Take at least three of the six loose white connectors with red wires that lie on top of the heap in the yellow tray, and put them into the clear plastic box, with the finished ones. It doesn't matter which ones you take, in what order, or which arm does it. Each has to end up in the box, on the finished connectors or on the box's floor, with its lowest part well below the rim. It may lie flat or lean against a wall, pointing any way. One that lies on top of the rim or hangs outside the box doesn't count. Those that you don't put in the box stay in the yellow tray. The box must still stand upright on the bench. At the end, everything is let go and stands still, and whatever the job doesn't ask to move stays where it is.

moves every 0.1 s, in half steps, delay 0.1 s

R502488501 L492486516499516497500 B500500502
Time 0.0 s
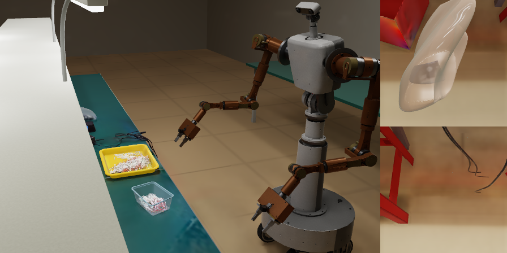C520 R481733809439575475464502593084e604683861 L573745608438576478466499594084e699683648 E500540

R504476506 L481474536498532495500
R506460506 L473458552496536492500
R509450510 L465444568498536493500
R509446510 L462438571498538495500
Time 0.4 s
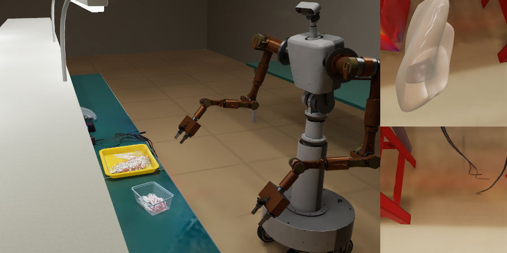C520 R482725808439575474463503593084e604683861 L571739617439579490487503599084e698681638 E500540

R510448508 L462438571498538495500
R508446507 L463438569498536495500
R508446507 L459436573498536495500
R508446507 L461438573496536494500
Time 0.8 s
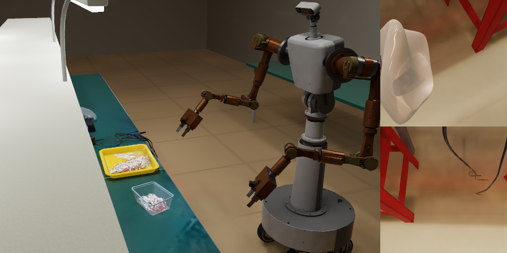C520 R485714808439575474463503593084e604683861 L564726632443582506516504599084e689679628 E500540

R510446508 L461436573498536495500
R509446510 L459436573498538495500
R507446509 L459434573498538495500
R508446507 L459434573498536495500
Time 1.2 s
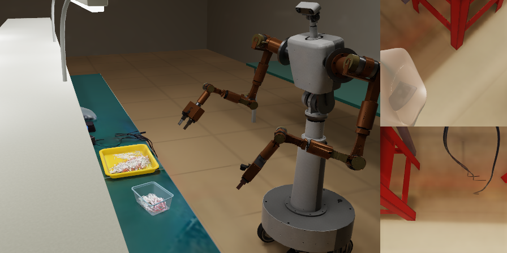C520 R488703810439575474463503593084e602683861 L557713648451585519543506590084e673675621 E500540

R510446508 L459432573498536495500
R510446508 L459430574499538496500
R508446507 L459432574498538495500
R508446507 L459432574498536495500
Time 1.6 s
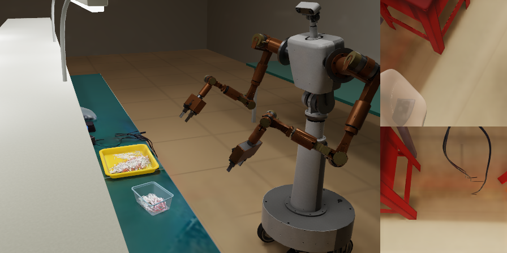C520 R490691811439575474463503593084e598682861 L550700663462588529567505574084e652669620 E500540

R508446507 L460432575498536495500
R508444507 L460432575498538493500
R508444507 L460432575498538493500
R507456505 L467442563498536495500
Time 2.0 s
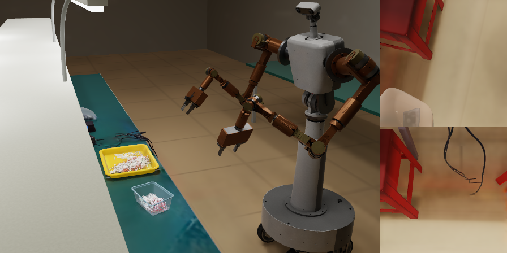C520 R492679812439575474463503593084e593681859 L543687678477591535585502552084e631659623 E500540

R504468506 L476456549499536496500
R502484505 L484472528501520498500
R499496504 L492490510
L496494505
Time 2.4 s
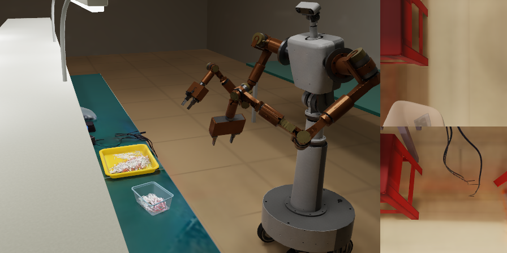C520 R493673812439575474463502593084e589680859 L539680685486592537594500534084e618651628 E500540

L496496505
L496496505
L499498504
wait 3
B504497500
B509495500
B513492500
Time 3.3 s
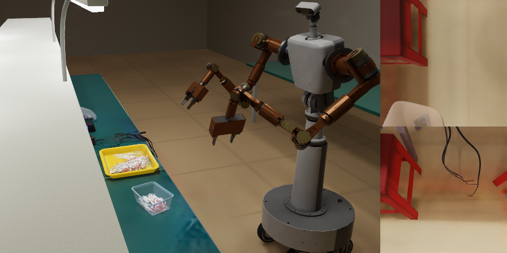C520 R493673813439575474463502593084e588680859 L539680686487592537594500534084e617651628 E500540

B516491500
B517490500
B517490500
B517490500
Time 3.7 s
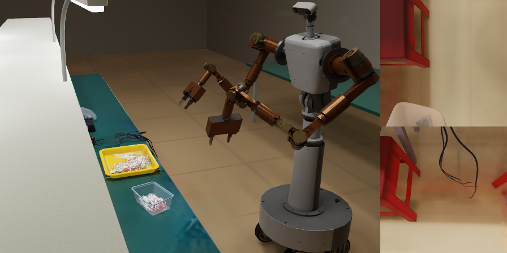C520 R488673813439575474463502593084e584680860 L534680686487592537594500534084e613651629 E500540

B516490500
B516489500
B516489500
B516489500
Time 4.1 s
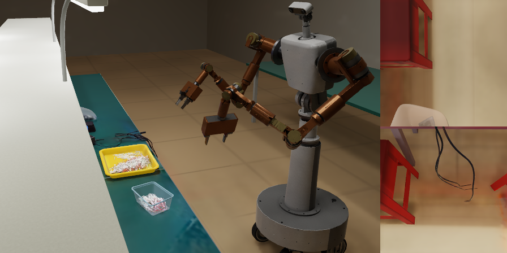C520 R484673814439575474463502593084e579680861 L529680687487592537594500534084e608651630 E500540

B517490500
B517490500
B517490500
B517490500
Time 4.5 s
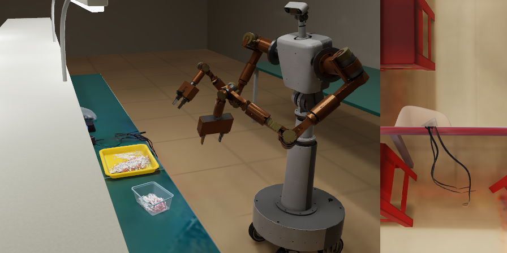C520 R478673815439575474463502593084e574680862 L524680689487592537594500534084e603651631 E500540

B517490500
B516490500
B516490500
B516490500
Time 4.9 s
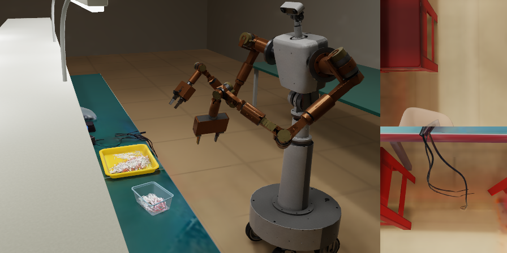C520 R473673816439575474463502593084e569680862 L519680689487592537594500534084e598651631 E500540

B517489500
B517489500
B517489500
B517490500
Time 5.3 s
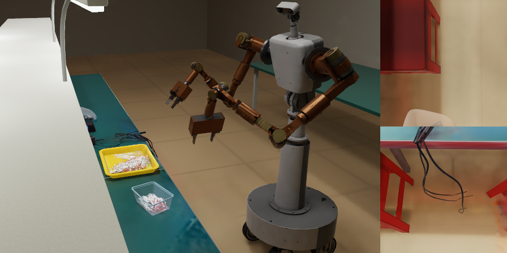C520 R468673817439575474463502593084e564680864 L514680690487592537594500534084e593651632 E500540

B517490500
B516490500
B516490500
B516490500
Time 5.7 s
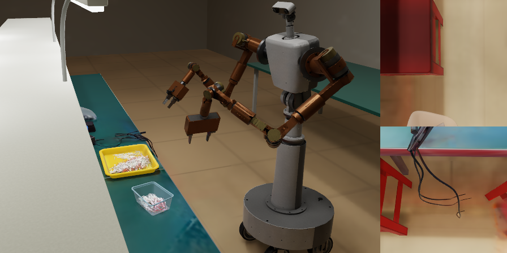C520 R463673818439575474463502593084e559680864 L509680691487592537594500534084e588651633 E500540

B517490500
B517490500
B517489500
B517489500
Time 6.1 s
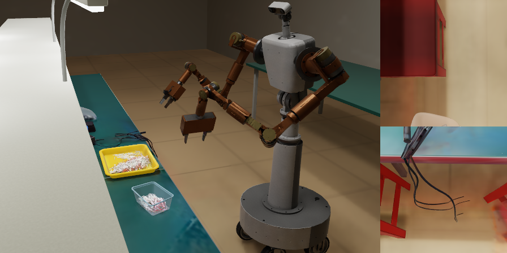C520 R459673819439575474463502593084e554680865 L504680692487592537594500534084e583651634 E500540

B516489500
B516490500
B516490500
B517490500
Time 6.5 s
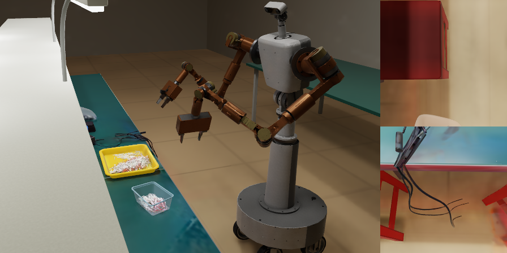C520 R454673820439575474463502593084e549680866 L499680693487592537594500534084e578651635 E500540

B517490500
B517490500
B517490500
B517490500
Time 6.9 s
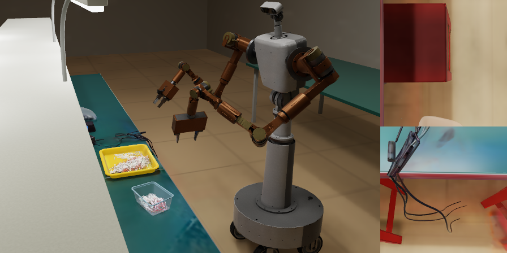C520 R448673821439575474463502593084e544680867 L494680694487592537594500534084e573651636 E500540

B516489500
B516489500
B516489500
B517490500
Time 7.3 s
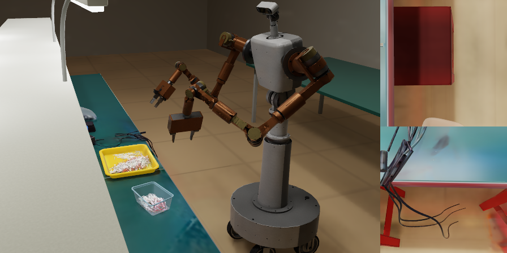C520 R444673822439575474463502593084e539680868 L489680695487592537594500534084e568651637 E500540

B517490500
B517490500
B517490500
B516490500
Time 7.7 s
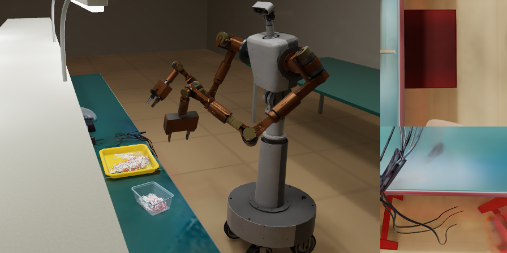C520 R438673823439575474463502593084e534680869 L484680696487592537594500534084e563651638 E500540

B516490500
B516490500
B517489500
B517489500
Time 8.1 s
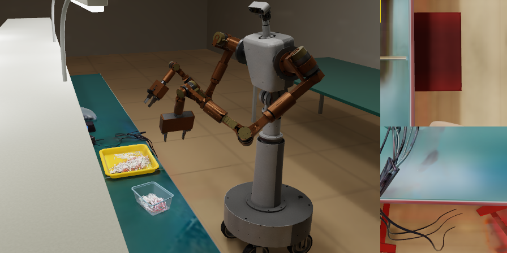C520 R434673824439575474463502593084e529680870 L479680697487592537594500534084e558651639 E500540

B517489500
B517490500
B517490500
B516490500
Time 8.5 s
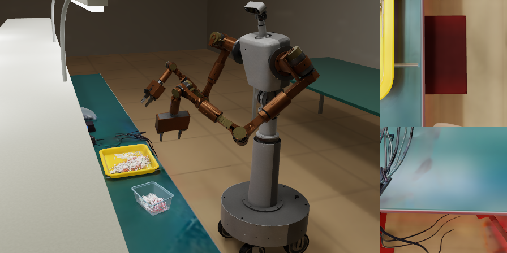C520 R428673825439575474463502593084e524680871 L474680698487592537594500534084e553651640 E500540

B516490500
B516490500
B517490500
B517490500
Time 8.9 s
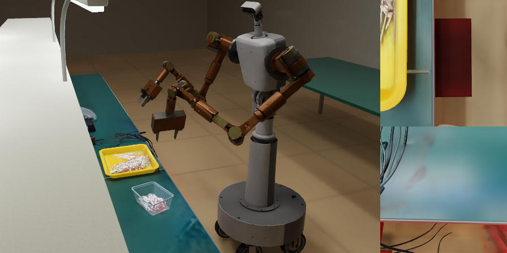C520 R424673826439575474463502593084e519680872 L469680699487592537594500534084e548651641 E500540

B517489500
B517489500
B516489500
B516490500
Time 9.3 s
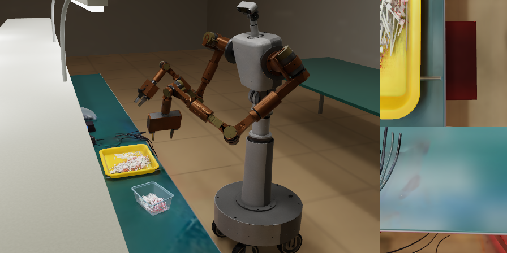C520 R418673827439575474463502593084e514680873 L464680700487592537594500534084e543651642 E500540

B516490500
B517490500
B517490500
B517490500
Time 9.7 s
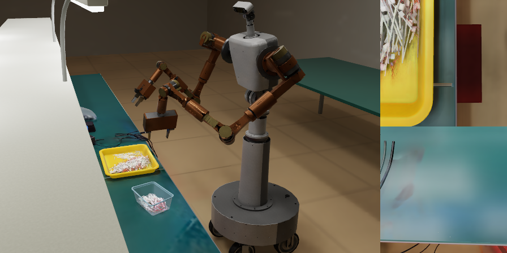C520 R414673828439575474463502593084e509680874 L459680701487592537594500534084e538651643 E500540

B517490500
B517490500
B517489500
B516489500
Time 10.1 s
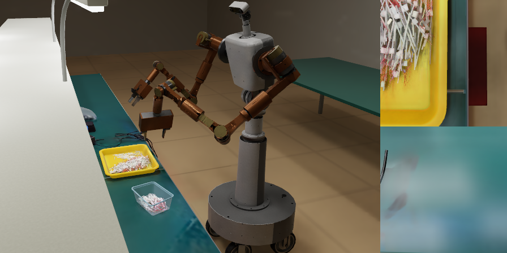C520 R408673829439575474463502593084e504680875 L454680702487592537594500534084e533651644 E500540

B516489500
B516490500
B517490500
B517490500
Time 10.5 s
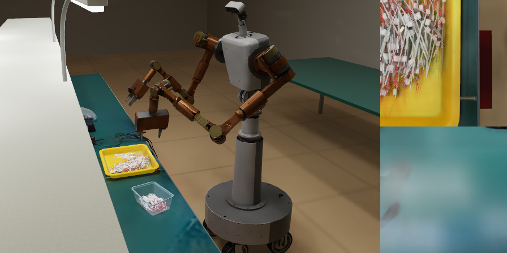C520 R404673830439575474463502593084e499680876 L449680703487592537594500534084e528651645 E500540

B517490500
B517490500
B516490500
B516489500
